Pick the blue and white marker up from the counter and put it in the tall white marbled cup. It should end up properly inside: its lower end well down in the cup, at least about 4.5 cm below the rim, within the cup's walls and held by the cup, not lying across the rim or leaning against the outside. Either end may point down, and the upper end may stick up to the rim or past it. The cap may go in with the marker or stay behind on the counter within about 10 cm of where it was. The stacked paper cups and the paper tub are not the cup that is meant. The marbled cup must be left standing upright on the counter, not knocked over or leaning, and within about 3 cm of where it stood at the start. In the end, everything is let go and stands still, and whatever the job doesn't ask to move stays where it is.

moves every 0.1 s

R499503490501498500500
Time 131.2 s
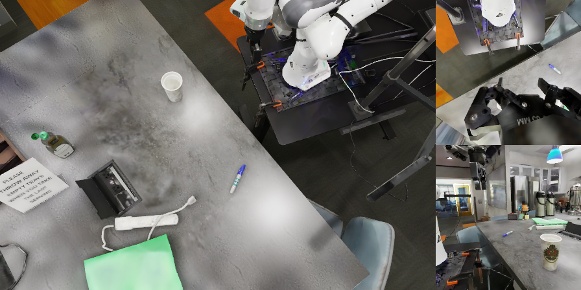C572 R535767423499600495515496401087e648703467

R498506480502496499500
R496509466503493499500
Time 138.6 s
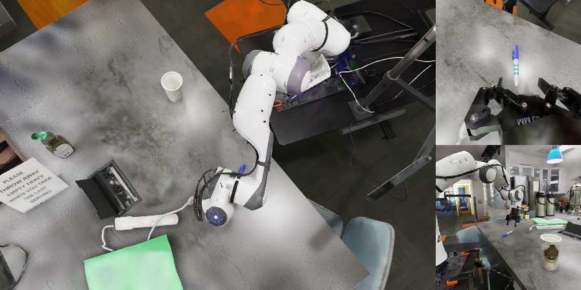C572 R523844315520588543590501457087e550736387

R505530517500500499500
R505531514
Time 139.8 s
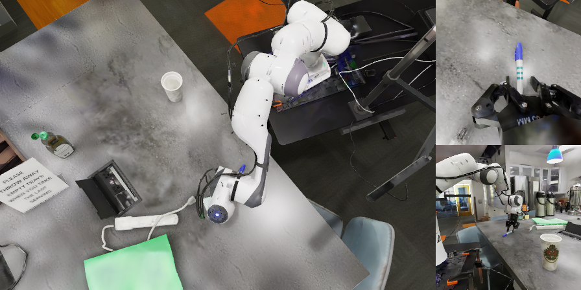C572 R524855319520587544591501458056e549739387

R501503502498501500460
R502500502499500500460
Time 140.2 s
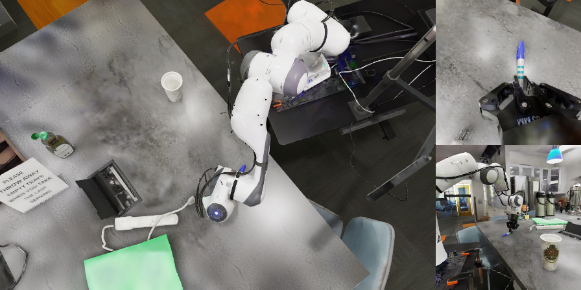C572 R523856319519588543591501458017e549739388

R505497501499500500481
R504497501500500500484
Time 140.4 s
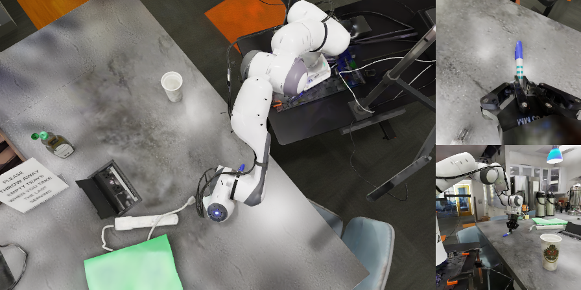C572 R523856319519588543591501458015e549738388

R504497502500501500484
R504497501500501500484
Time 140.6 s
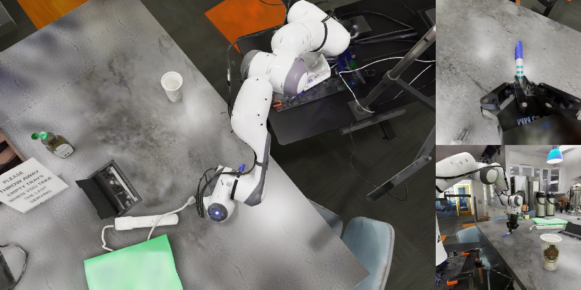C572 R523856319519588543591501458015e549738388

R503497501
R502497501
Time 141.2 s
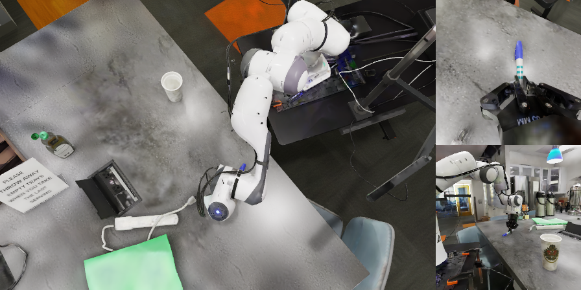C572 R524855319520588542590500457015e548737388

R495455506494497500490
R492440513489494500490
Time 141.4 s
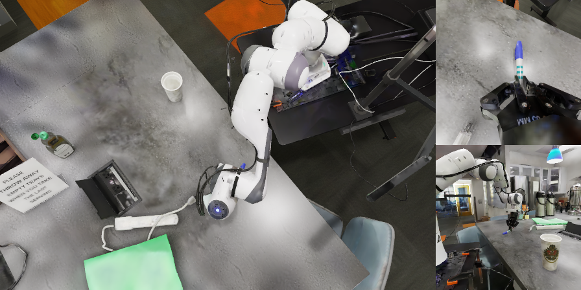C572 R523849319519590539591500458015e548732391

R487430524484491499490
R483426535481489499490
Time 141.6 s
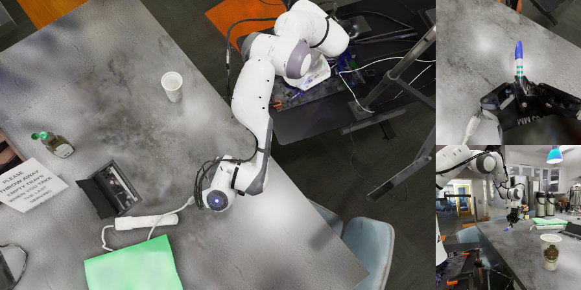C572 R521841319517592535592498460015e548725395

R481429546479488499490
R480435552478487499490
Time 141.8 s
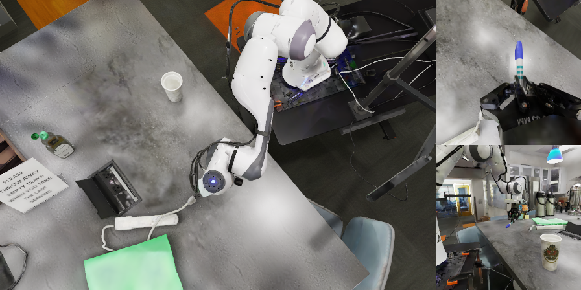C572 R517830323516595525594494466015e549714405

R479442557478487499490
R478446559477487499490
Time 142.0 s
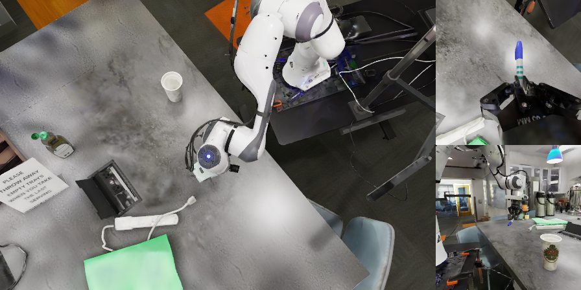C572 R511819333515598513596489474015e554701417

R475450559477487500490
R472452559476487500490
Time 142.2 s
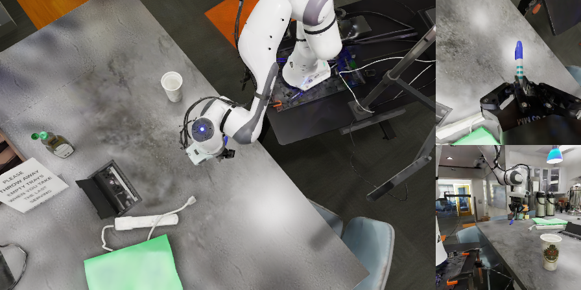C572 R507813342515599503597486481015e560694426

R474459551479488501490
R477465543481490502490
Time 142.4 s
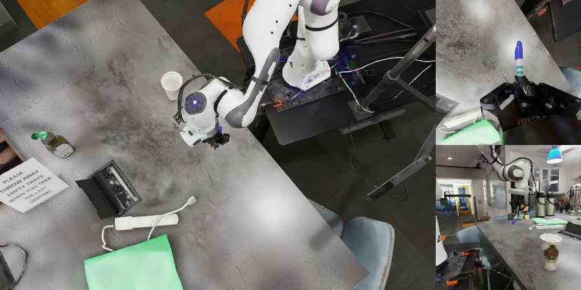C572 R503808350516599496598484486015e565690431

R479469534482490502490
R486476519486492501490
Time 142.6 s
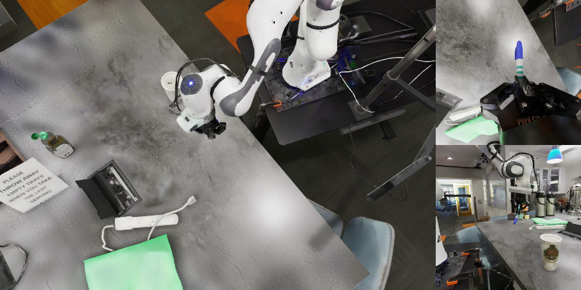C572 R499804358515598488598483492015e571687435

R484477518486492501490
R480477518485492501490
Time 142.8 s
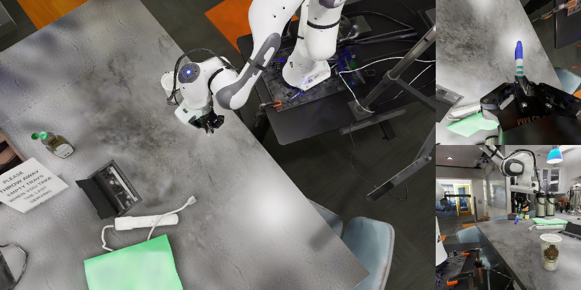C572 R497802362516597483598483495015e573686436

R475475523483491501490
R478477518485492501490
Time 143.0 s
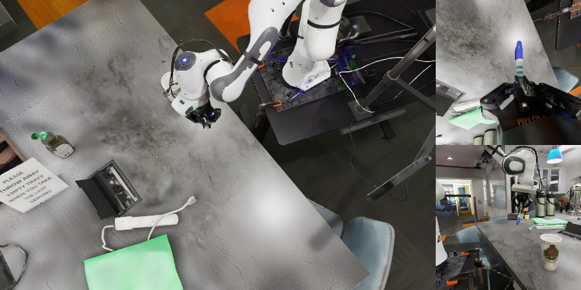C572 R494801367516596477599484499015e575685438

R478477520485492501490
R479476521484491500490
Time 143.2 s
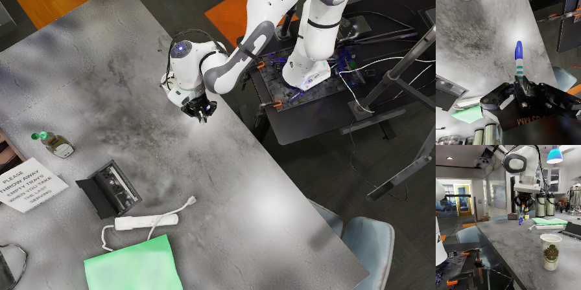C572 R491799371515595474599485501015e576685439

R478474524483490500490
R481476518486492499490
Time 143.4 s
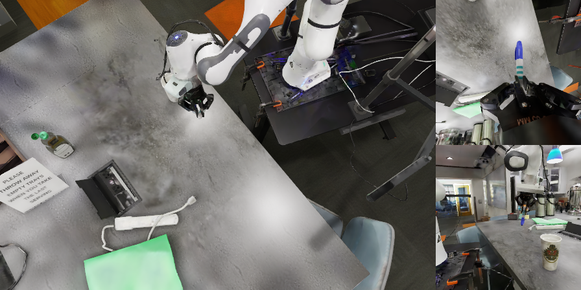C572 R488798377516593468599485506015e576685440

R479476518485491500490
R477476518483490500490
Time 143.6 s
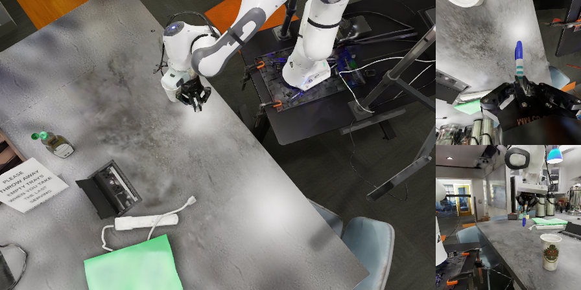C572 R486797382517592464598485510015e576685441

R473474520481490500490
R474475515484491500490
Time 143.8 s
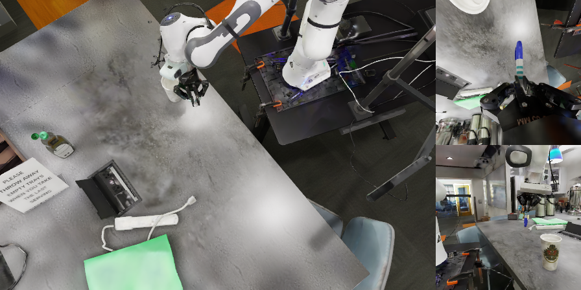C572 R483795388518589459598486513015e575685443

R471476516483491500490
R468478515482490500490
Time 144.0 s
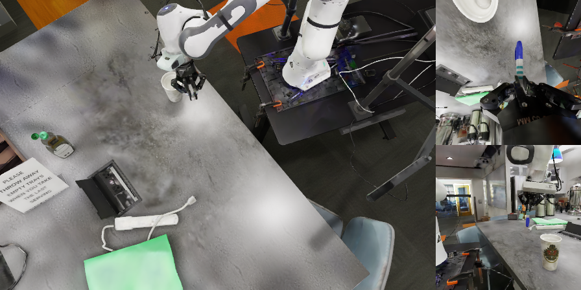C572 R481793392519588455598487517015e574685444

R465479519480489499490
R467482514482491499490
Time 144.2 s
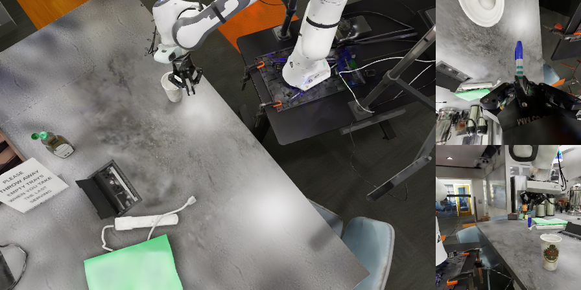C572 R478792397521585451597488521015e572685446

R464483516482491500490
R463484518481491500490
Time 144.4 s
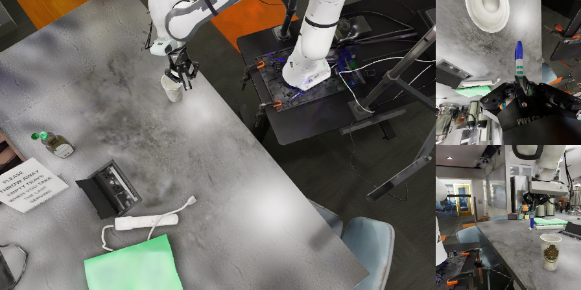C572 R475791401523582447596489524015e569687448

R461483521479490500490
R464484516482491500490
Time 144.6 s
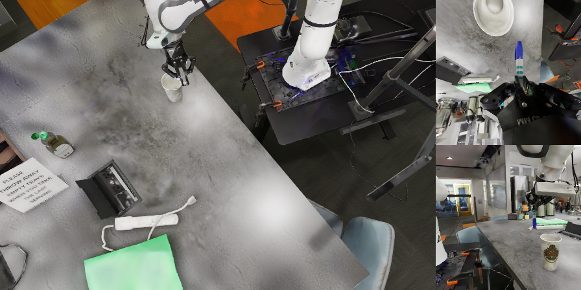C572 R473790406525578443596490527015e565688450

R463485517482491501490
R464486515483491501490
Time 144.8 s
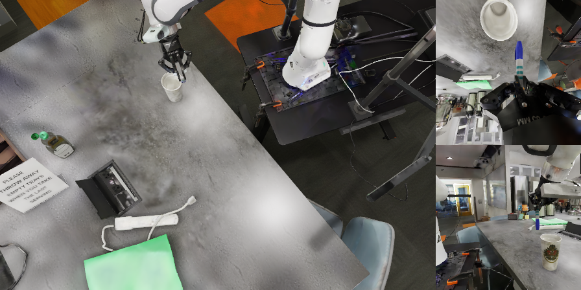C572 R470790410527575440595491530015e561690453

R466486514483492501490
R468487513484493501490
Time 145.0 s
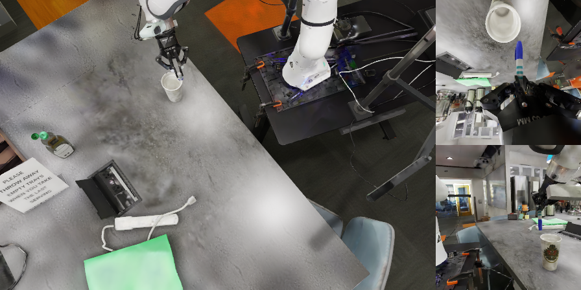C572 R467789414528572437594492533015e557692455

R471488510485493502490
R473488507487494502490
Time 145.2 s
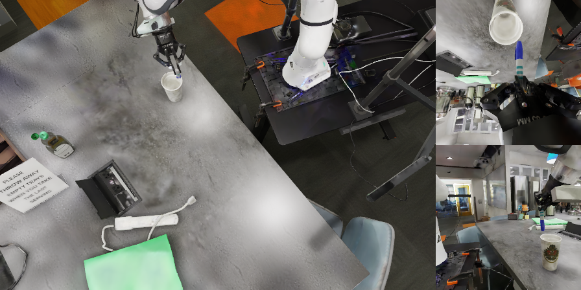C572 R465789416529570435593493535015e554694457

R475488504488494502490
R477488502489495502490
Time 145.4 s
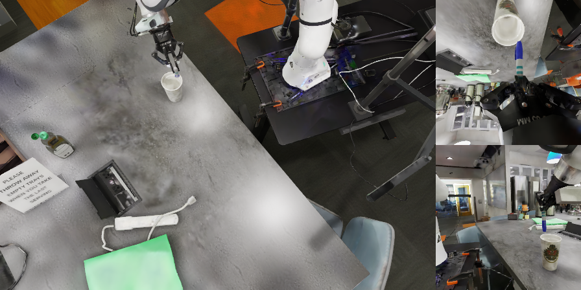C572 R464789418530568433593494536015e553695458

R479489502489495502490
R480489502490495502490
